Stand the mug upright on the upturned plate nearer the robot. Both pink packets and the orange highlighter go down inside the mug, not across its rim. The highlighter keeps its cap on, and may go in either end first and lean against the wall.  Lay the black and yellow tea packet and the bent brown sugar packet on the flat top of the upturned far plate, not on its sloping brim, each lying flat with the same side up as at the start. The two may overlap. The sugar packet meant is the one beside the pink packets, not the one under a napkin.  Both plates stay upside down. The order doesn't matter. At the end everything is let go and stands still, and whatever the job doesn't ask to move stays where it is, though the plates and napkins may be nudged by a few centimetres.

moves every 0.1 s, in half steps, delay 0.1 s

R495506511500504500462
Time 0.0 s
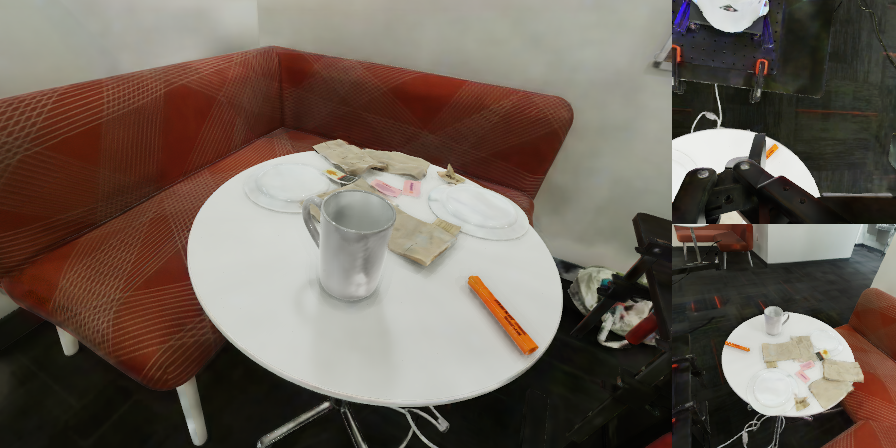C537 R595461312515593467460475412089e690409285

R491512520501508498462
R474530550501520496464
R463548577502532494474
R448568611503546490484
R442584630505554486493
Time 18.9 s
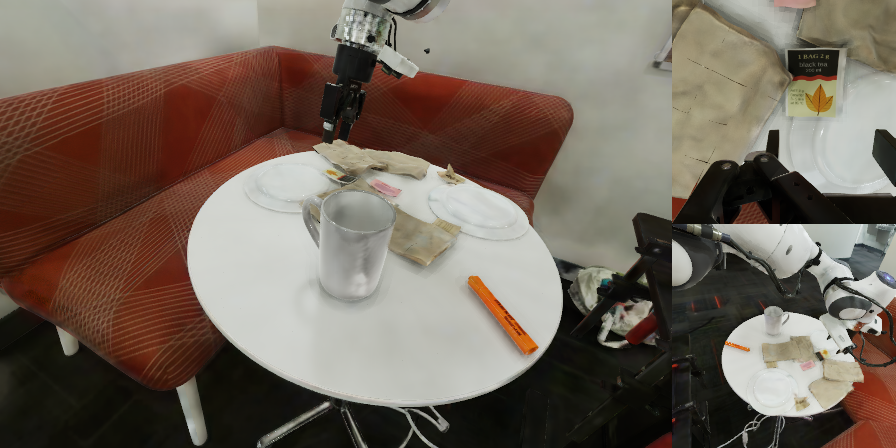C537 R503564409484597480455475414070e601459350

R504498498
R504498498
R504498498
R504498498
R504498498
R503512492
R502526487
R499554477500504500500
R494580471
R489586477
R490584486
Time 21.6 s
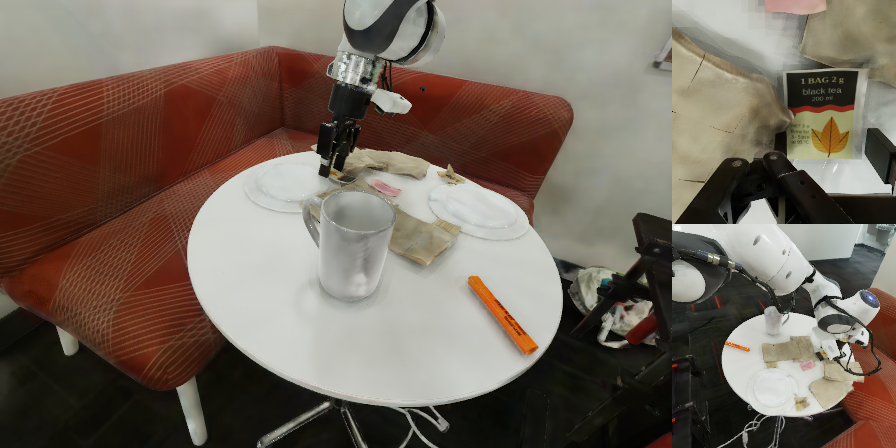C537 R502580405483596480454474415061e599466351

R502506501
R504506501
R504506501
R504506501
R503506500501500498460
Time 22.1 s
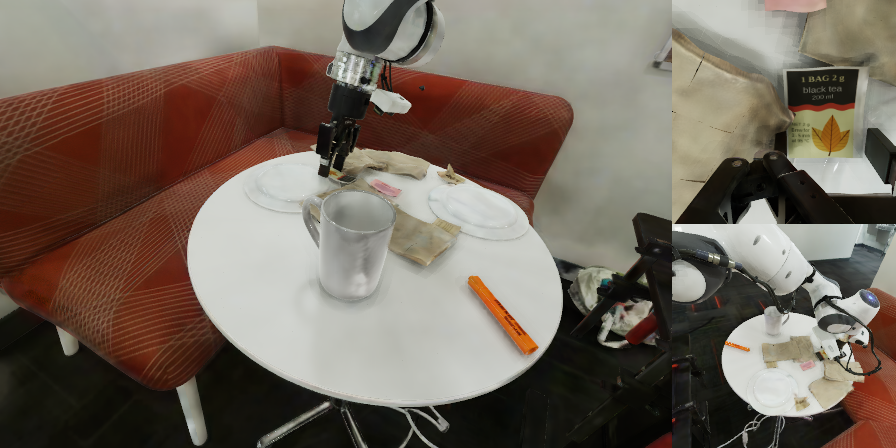C537 R502580405483596480454474415061e599466350

R503506500501500498460
R504506498500500500460
R505500496500500500460
R505500496500500500460
R505500496500500500460
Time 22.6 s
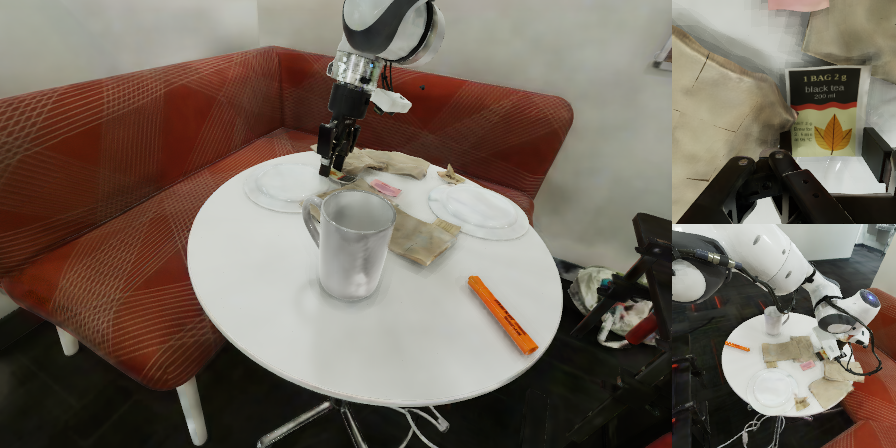C537 R502580405483597480454475415055e599466350

R505500496
R505500496
R505500496
R505500496
R505500496
R505500496
R505500496
R505500496
R505500496
R505500496
R505500496
R505500496
R505500496
R505500496
R505500496
R505500496
R505500496
R505484496
R505470496
R481436492508500499490
R458402490518502498490
R415406481534504497490
R387422476547504496490
R399448477545502495490
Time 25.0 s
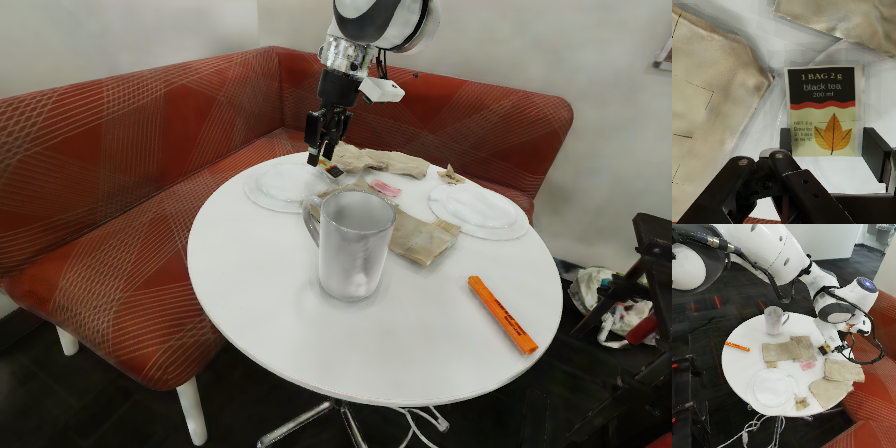C537 R494573405481598490452482414055e596464346

R418470484538502495490
R455480505524502497490
R479486522514502498490
R495486531508500499490
R498484528507500497490
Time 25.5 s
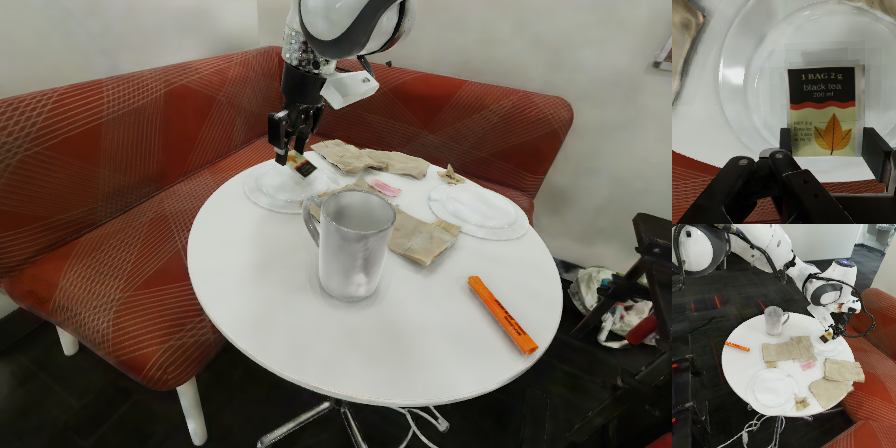C537 R482570399482598507451497413055e589465336

R496482519
R494482513
R496486509
R499492504
hold
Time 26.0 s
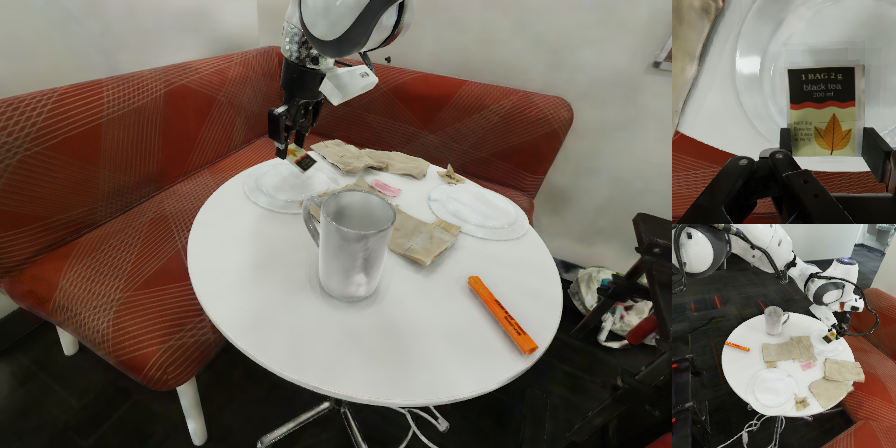C537 R481568403482598511451501413055e589465337

R502500497
R501502496
R501500496
R501500496
hold
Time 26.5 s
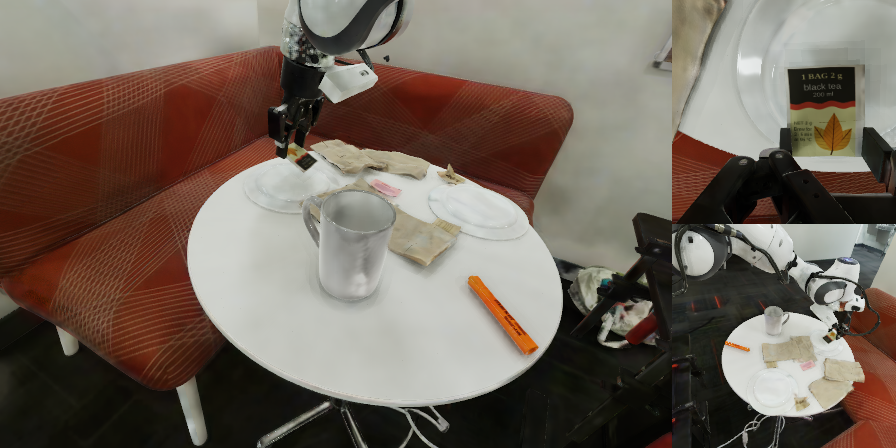C537 R481568403483598510451500413055e590466337

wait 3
R501510498
R504522498
R504538498
R502552497
R498548499
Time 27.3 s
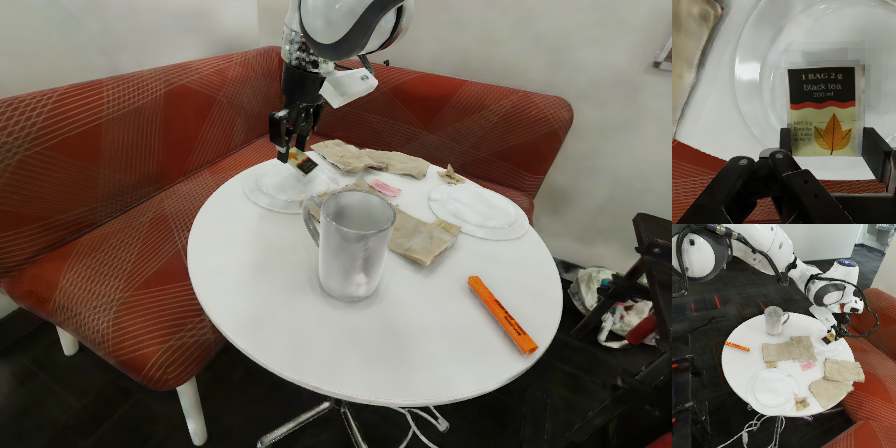C537 R482570402484598509451500413055e589467337

R493540503
R489522505
R488508506
R488500506502500504514
R488498506502500504514
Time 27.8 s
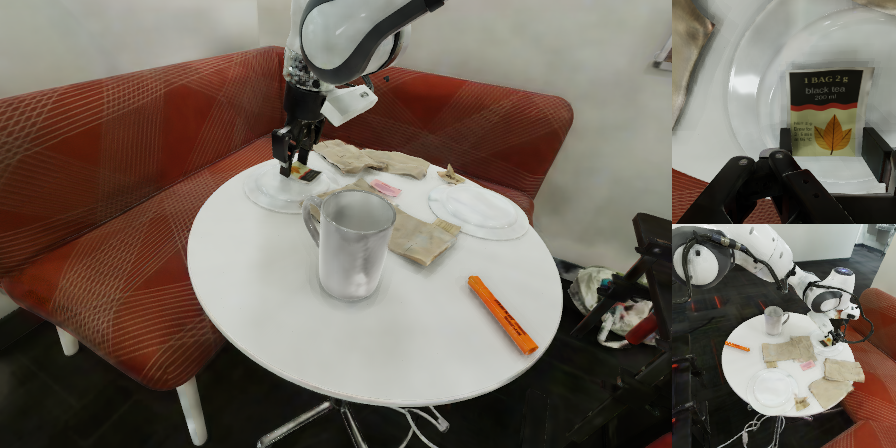C537 R483576401485599508451500413055e589470338

R489500505502500504514
R492502504502500504508
R493504503
R496502502
R497502500
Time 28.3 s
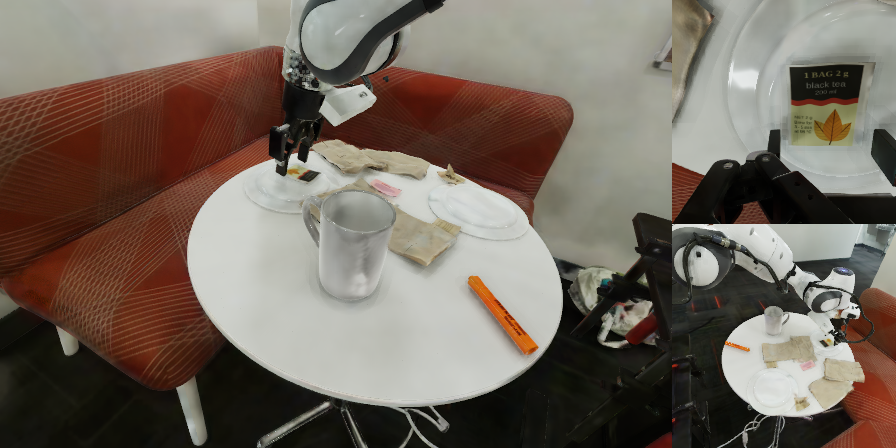C537 R482576402484598509451500413069e589471338

hold
hold
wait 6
R501486498
R501472498
R516438502498502499500
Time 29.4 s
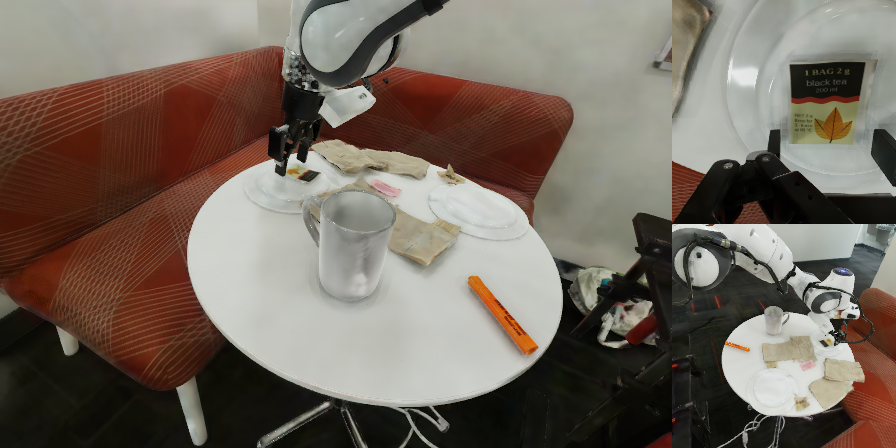C537 R482576402483598510451500413069e589470338

R534406504
R591408510495508494492
R646424515491512489492
R690450515489514485494
R713468514487516484500
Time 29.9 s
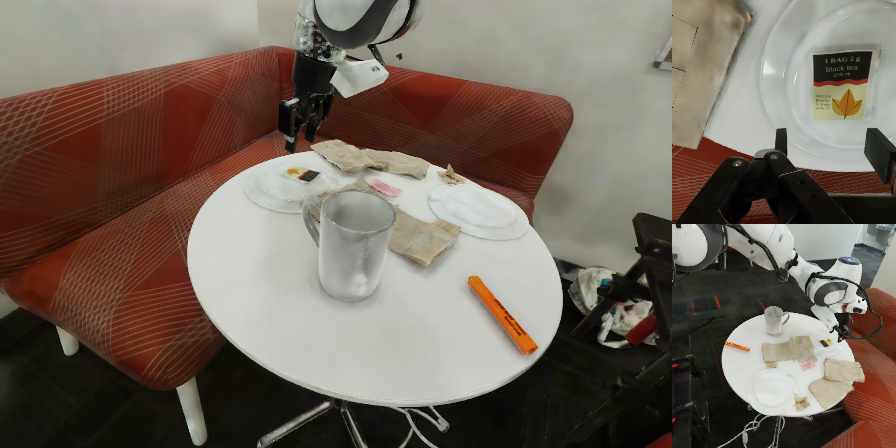C537 R489565407484598510447500415060e593459338

R718478508489514485500
R717480502488514486500
R712482499488512489500
R708482498489512492500
R704486500489512492500
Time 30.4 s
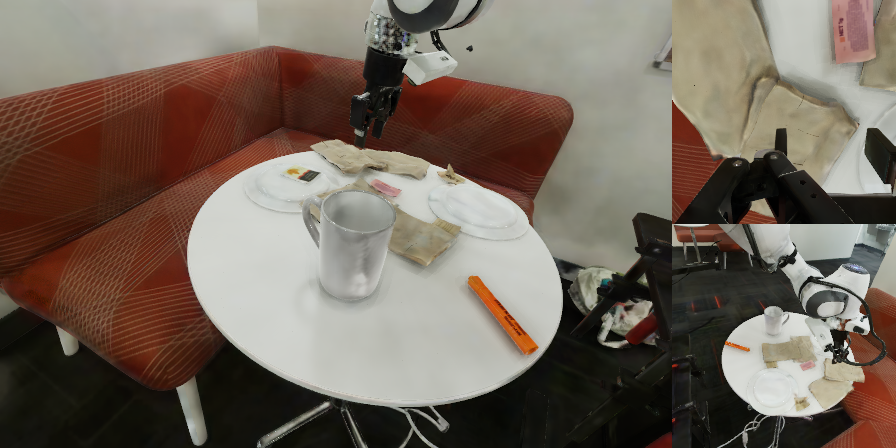C537 R524564414495600506438502422060e604441340

R700488502490510493500
R681492501491508496500
R662494500492508497500
R622492494493506500500
R587490491494502501500
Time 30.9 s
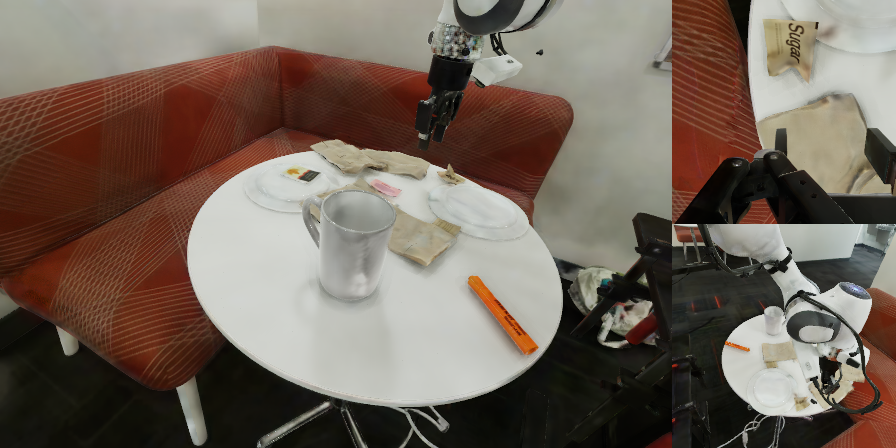C537 R557566419501600502432502427060e614431342

R548486488
R525484486
R512484486
R508484489
R507484490
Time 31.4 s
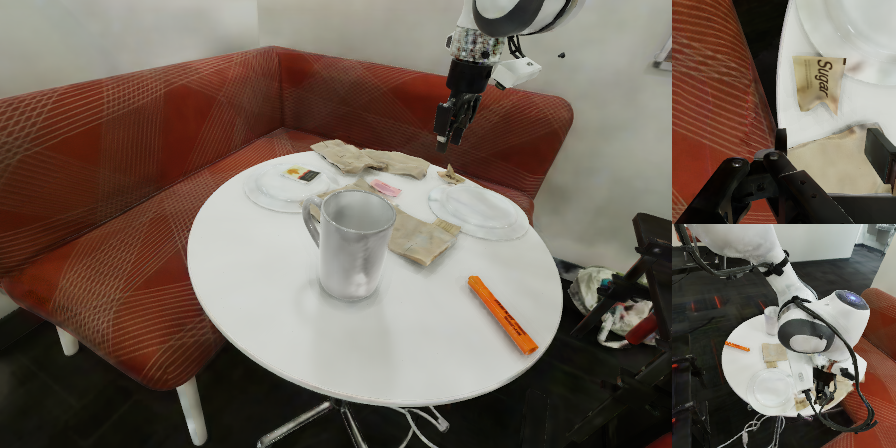C537 R565566419502600500431502428060e617428342

R506484492
R506484492
R506488495
R505494496
hold
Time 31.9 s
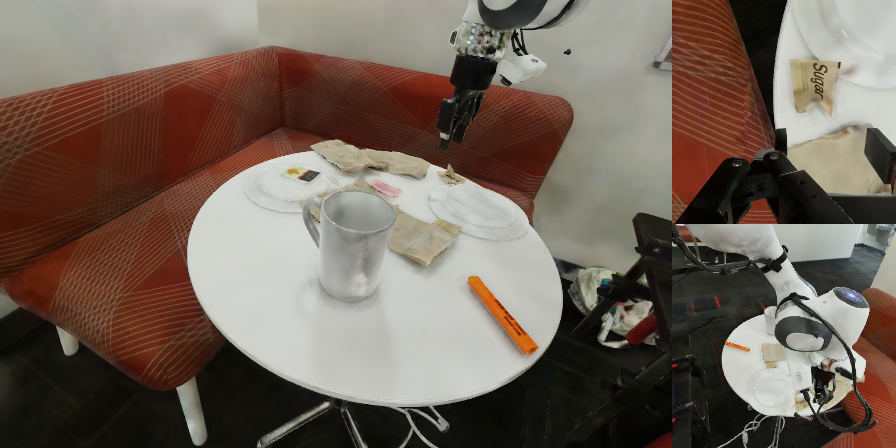C537 R565564417500600499432500427060e618427341

hold
R498504503
R498504503
R498502503
R496502502
R496502502
R496502502
R498502503
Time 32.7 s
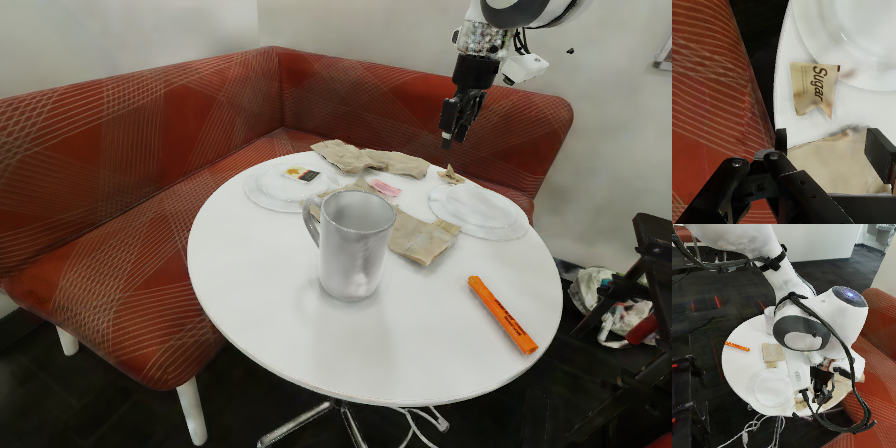C537 R566564417500600500432500427060e619426340

R498504503
R499504504
R500514503
R503524500500504500500
R509552494
R515574489500508500500
R516584487500506500500
R515586486500506500500
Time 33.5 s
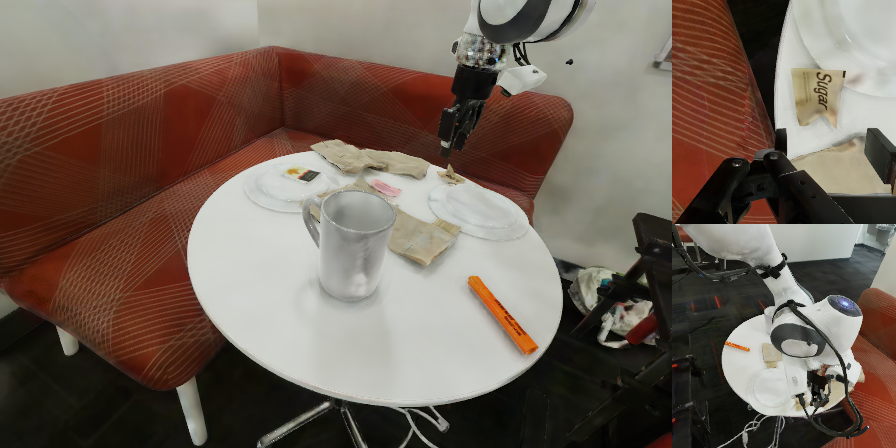C537 R567570417500600500430500428060e617429342

R507568490
R500552493
R495532494
R492520497
R491512499
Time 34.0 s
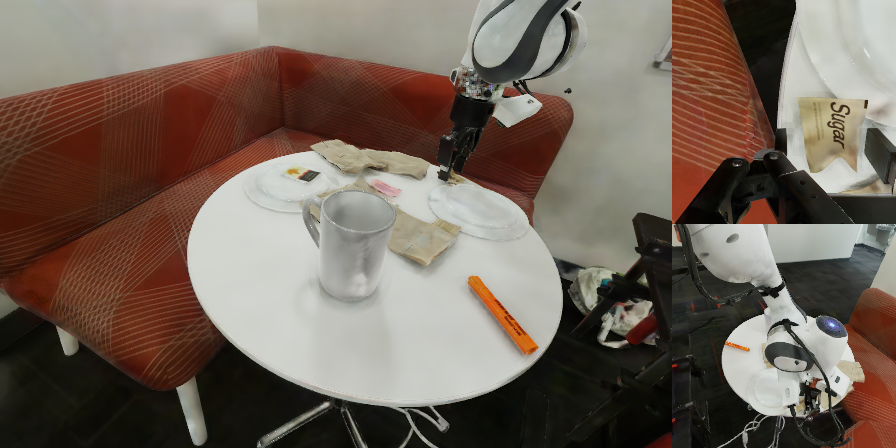C537 R570581415501600500429501430060e614434345

R491510499
R491508499
R491508499
R491506499499500502486
R491506499499500502486
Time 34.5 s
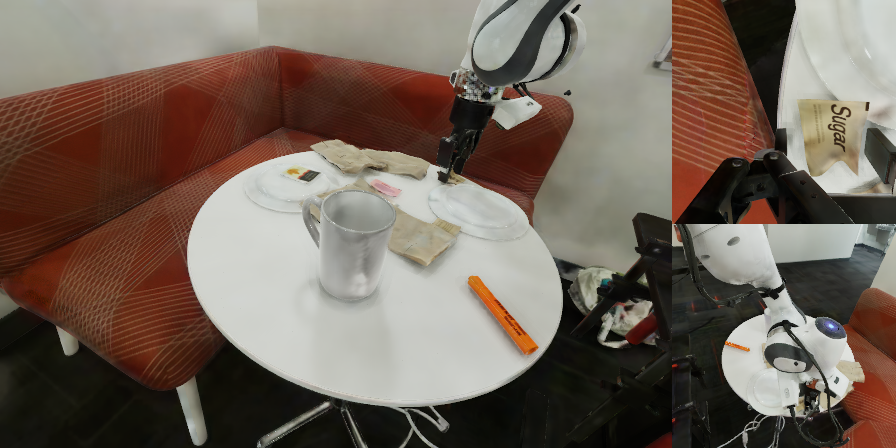C537 R570582415501600500429501430059e614434345

R493506500499500502489
R496506502
R500506503
R502506501
R502506501
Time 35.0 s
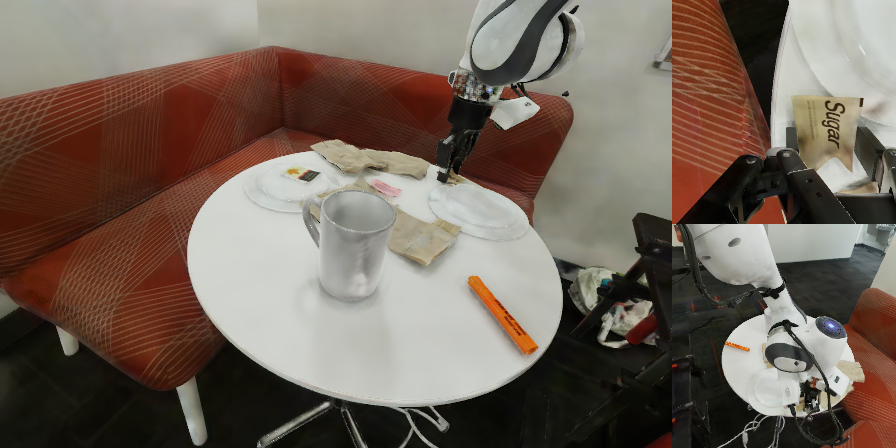C537 R568582415500600500429500430047e614435345

R500506500
R501506498
R501506498
R501506498
R501508498
R501510498
R501510498
R501510498
R501510498498500499460
R501510498498500499460
R502506497498500499460
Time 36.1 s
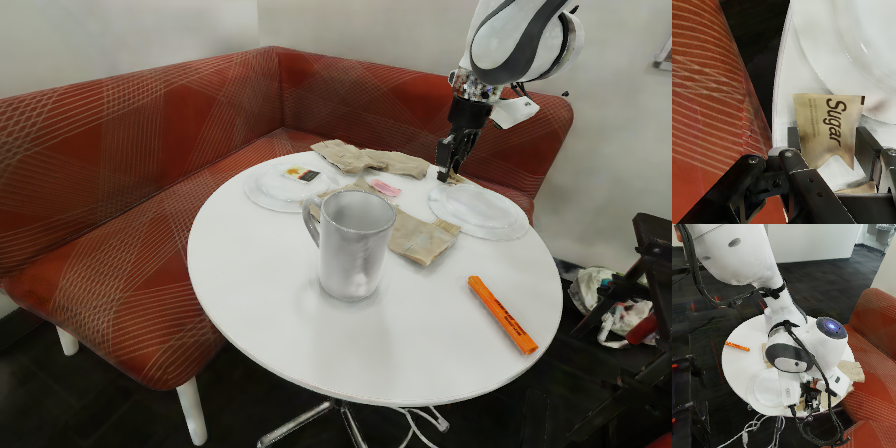C537 R568582415499600500429500430042e614435346

R503508495500500497460
R503508495500500497460
R502508494500500497460
R502508494
R503508495
R503508495
R502508494
R502508494
R503508495
R502508494
R502508494
R502508494
R503508495
R503508495
R503508495
R502508494
R502508494
R503508495
R502508494
R502508494
R502494494
R502482494
R493444493
R485408490498498499490
R437392475502494501490
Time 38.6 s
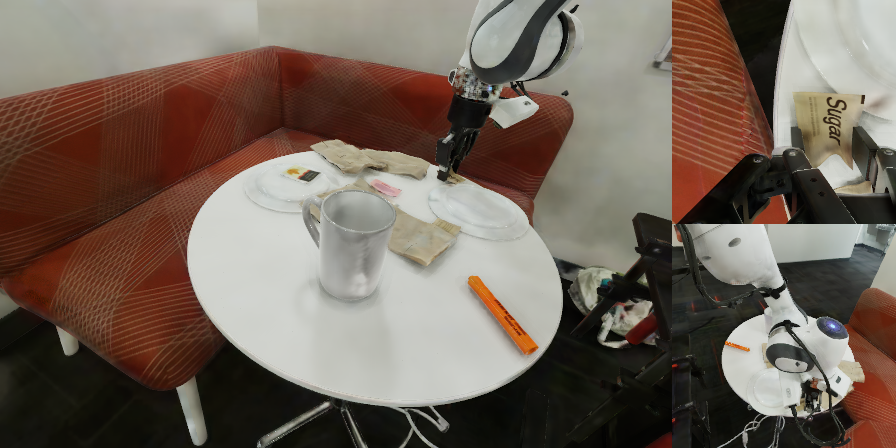C537 R568581416499600500429500430040e614434345

R397388461503490502490
R361410448505486503490
R344436440506486502490
R340456443506484502490
R341470451509484501490
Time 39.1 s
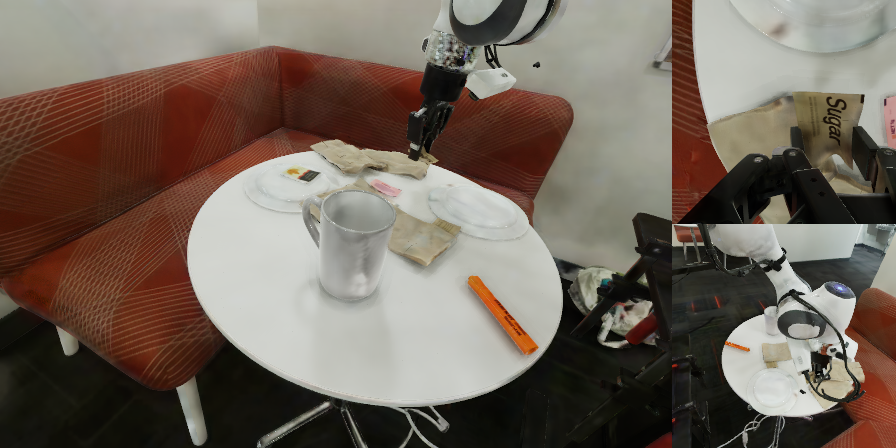C537 R544567409494600502434497425040e611431339

R340478460509486501490
R339482464509486501490
R335486466509486501490
R334488468509486501490
R331494468509486501490
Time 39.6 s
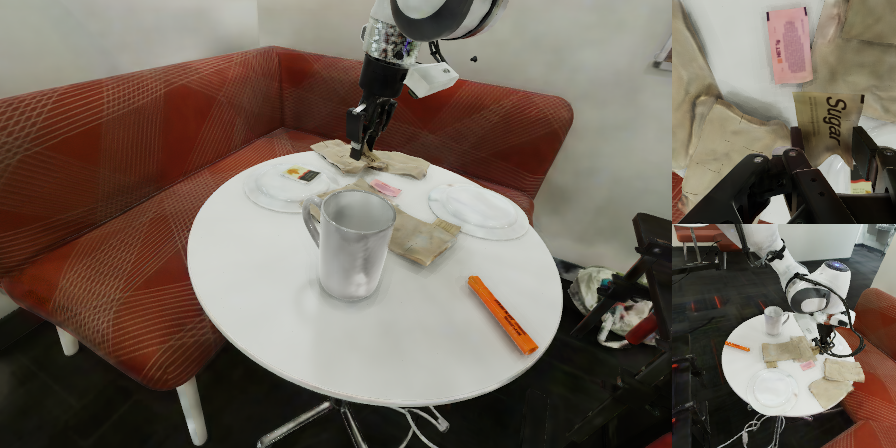C537 R513565399488599505442497418040e601439335

R328498469509486501490
R339504474509488501490
R351506478509490501490
R386506488508494499490
R416500494508496499490
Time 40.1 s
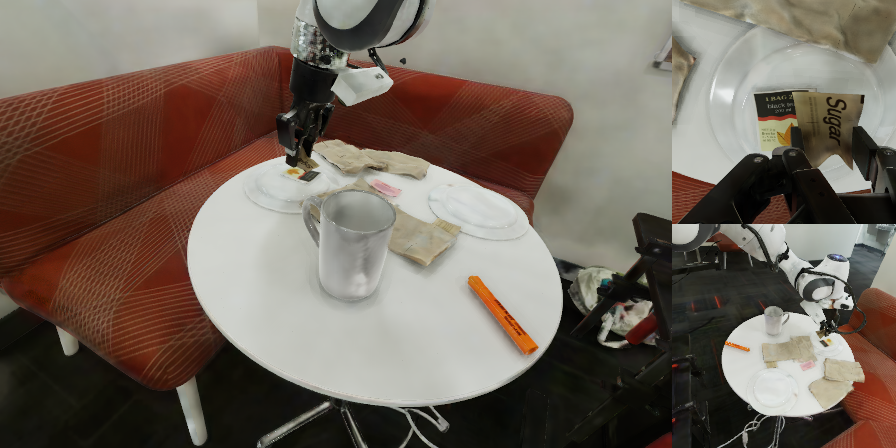C537 R484567391483598505450496414040e591455333

R449494503508498496490
R471486506508498496490
R487480505506500495490
R493478503506500495490
R499478502506500495490
